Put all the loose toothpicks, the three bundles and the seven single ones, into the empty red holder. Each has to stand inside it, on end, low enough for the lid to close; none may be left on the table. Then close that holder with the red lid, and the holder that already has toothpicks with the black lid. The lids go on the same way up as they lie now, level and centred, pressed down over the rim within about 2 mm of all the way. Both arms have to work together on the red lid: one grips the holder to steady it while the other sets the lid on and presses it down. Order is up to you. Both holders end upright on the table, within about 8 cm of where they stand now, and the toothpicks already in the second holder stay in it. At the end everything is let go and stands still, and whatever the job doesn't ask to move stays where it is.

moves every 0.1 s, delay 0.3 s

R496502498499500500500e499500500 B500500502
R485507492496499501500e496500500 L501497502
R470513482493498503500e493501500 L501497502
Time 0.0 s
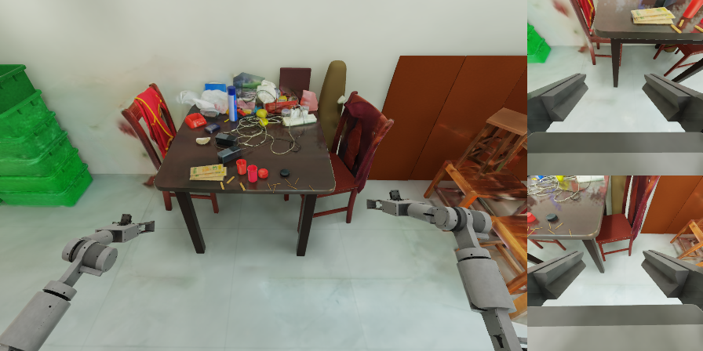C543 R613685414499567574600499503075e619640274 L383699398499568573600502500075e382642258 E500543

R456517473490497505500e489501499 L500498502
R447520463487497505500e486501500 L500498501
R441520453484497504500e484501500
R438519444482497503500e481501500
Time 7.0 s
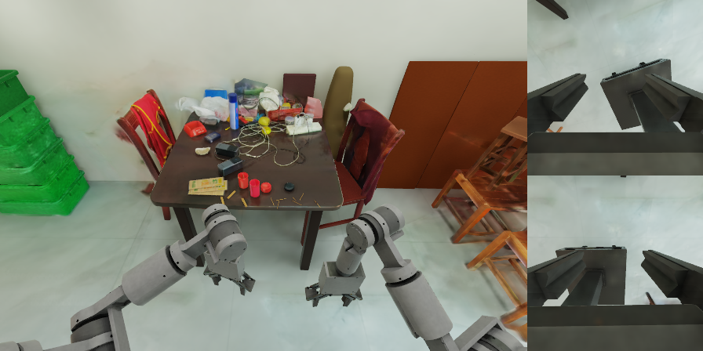C543 R548695322500600500600500502075e591641271 L475695333499600500594501467075e421632289 E500543

B519503500
B520503500
B520503500
B520503500
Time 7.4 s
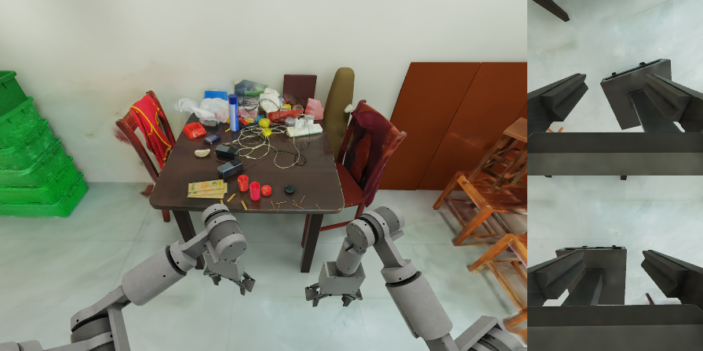C543 R544698320500600500600500501075e587644269 L471698332499600500594501466075e417635287 E500543

B520503500
B519503500
B519502500
B519502500
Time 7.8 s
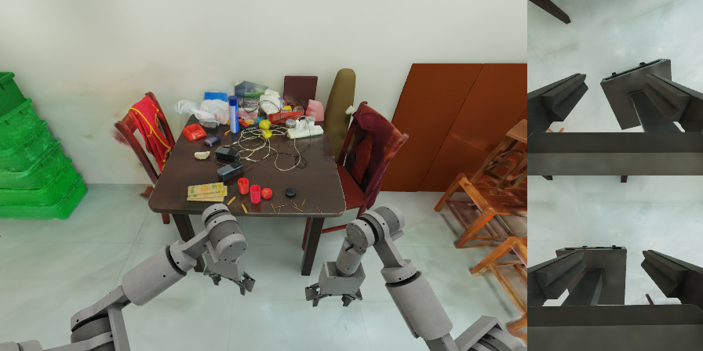C543 R544695321500600500600500501075e587640271 L471694333499600500594501466075e417631289 E500543

B519502500
B520503500
B520503500
B520503500
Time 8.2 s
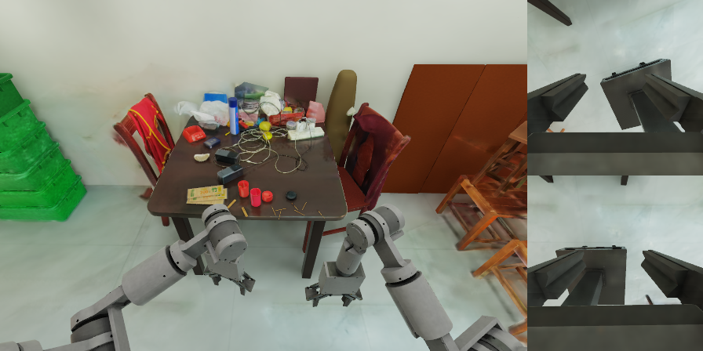C542 R544694321500600500600500502075e587639271 L471693333499600500594501467075e417630288 E500543

B520503500
B519503500
B519503500
B519503500
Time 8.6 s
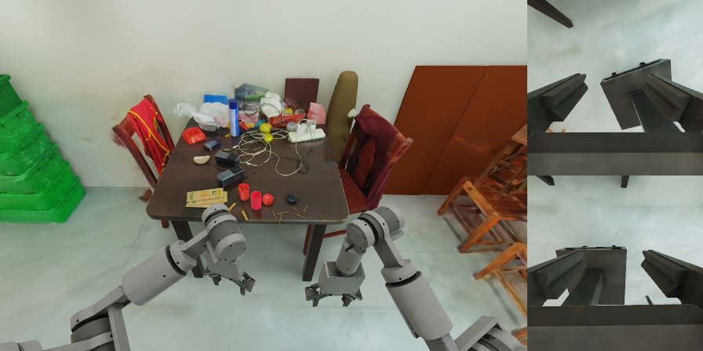C543 R548695322500600500600500501075e590640271 L474694334499600500594501466075e420631290 E500543

B519502500
B520502500
B520502500
B520503500
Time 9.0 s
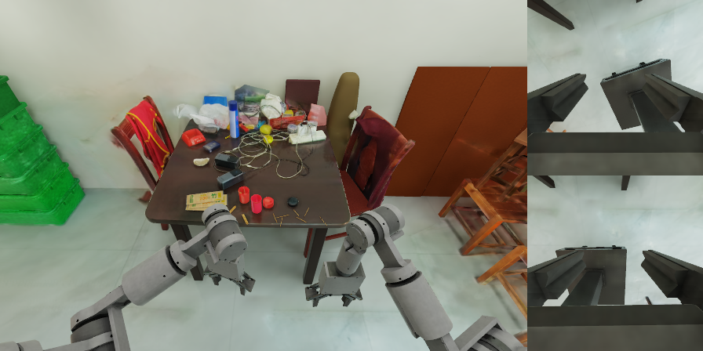C543 R550699318500600500600500501075e593645267 L477699330499600500594501466075e423636286 E500543

B520503500
B519503500
B519503500
B519503500
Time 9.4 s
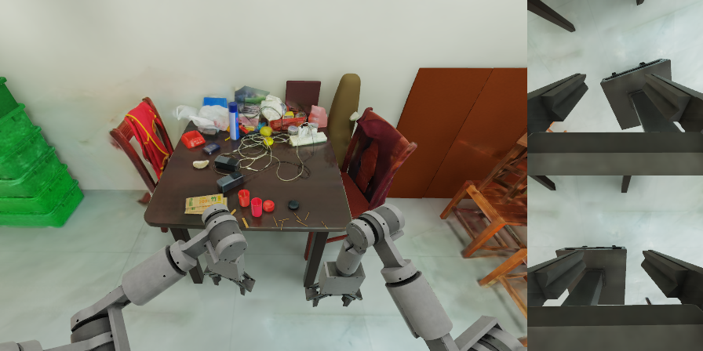C542 R548693323500600500600500502075e591639272 L475693334499600500595501467075e421629289 E500543

B519503500
B520503500
B520502500
B520502500
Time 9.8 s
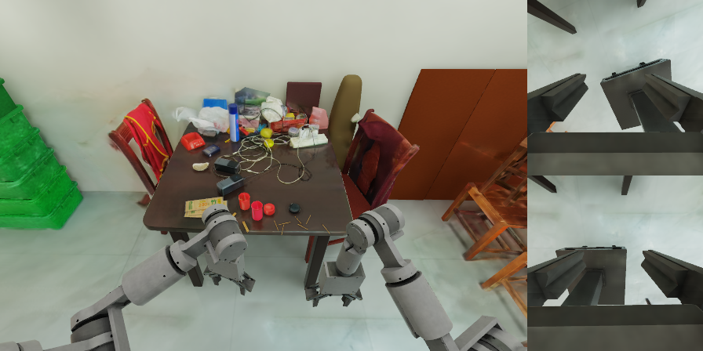C543 R547696320500600500600500501075e590642269 L474696332499600500594501466075e420633287 E500543

B520502500
B519503500
B519503500
B519503500
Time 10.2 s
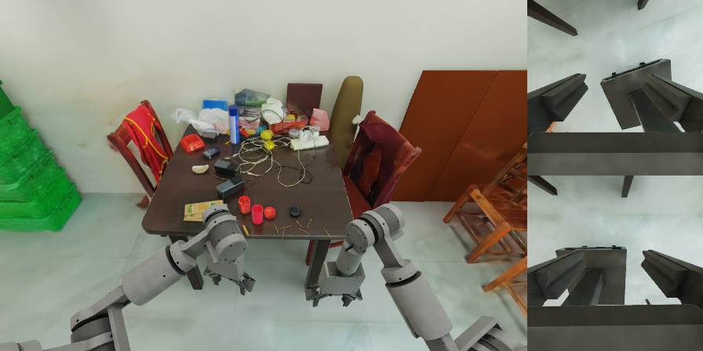C542 R549696323500600500600500501075e592641272 L476695336499600500594501466075e421632292 E500543

B519503500
B520503500
B520503500
B520503500
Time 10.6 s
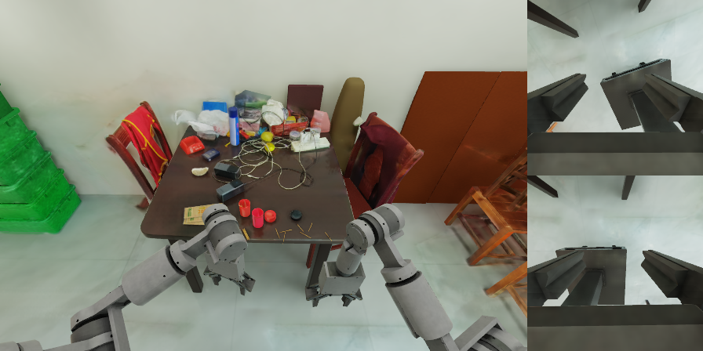C543 R551695323500600500600500502075e594640272 L478694334499600500594501467075e424631290 E500543

B520502500
B519502500
B519502500
B519503500
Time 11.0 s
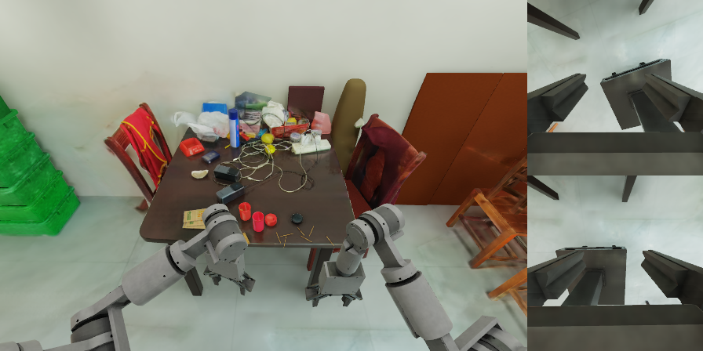C543 R545698319500600500600500500075e588644267 L472698331499600500594501465075e418635287 E500543

B519503500
B520503500
B520503500
B520503500
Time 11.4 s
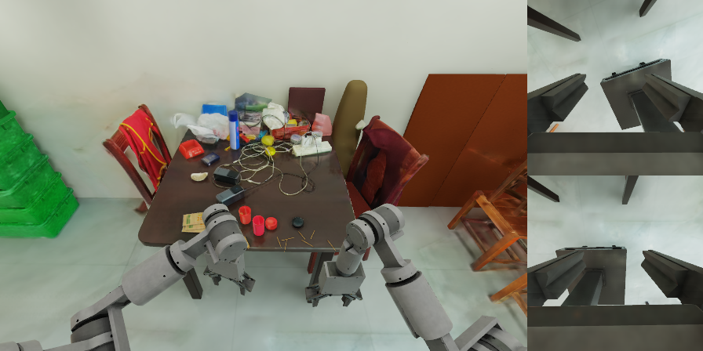C542 R543697322500600500600500501075e586642271 L470696333499600500594501466075e416633289 E500543

B520503500
B519503500
B519502500
B519502500
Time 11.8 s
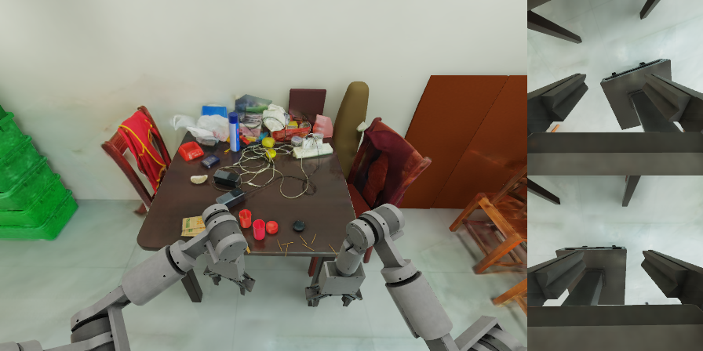C543 R546695322500600500600500501075e588640271 L472694334499600500594501466075e418631290 E500543

B519502500
B520503500
B520503500
B520503500
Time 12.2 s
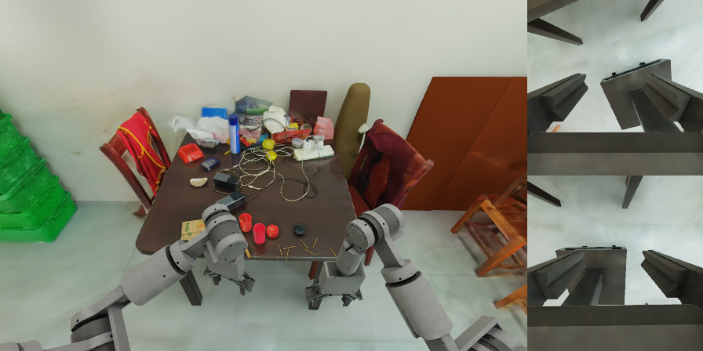C543 R548695317500600500600500501075e590640266 L474694329499600500594501466075e420631285 E500543

B520503500
B519503500
B519503500
B519503500
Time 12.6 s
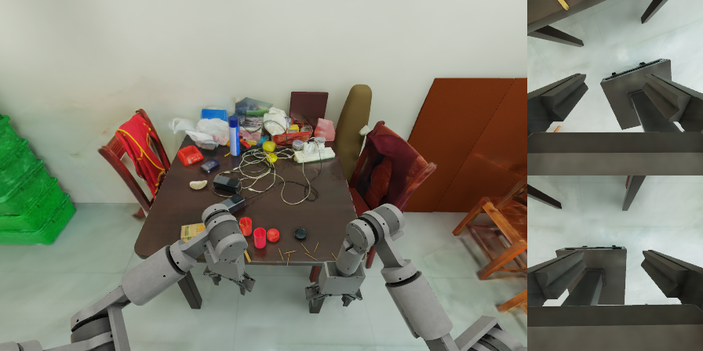C543 R547695316500600500600500499075e588641265 L474695329499600500593501464075e418632286 E500543

B519502500
B520502500
B520502500
B520503500
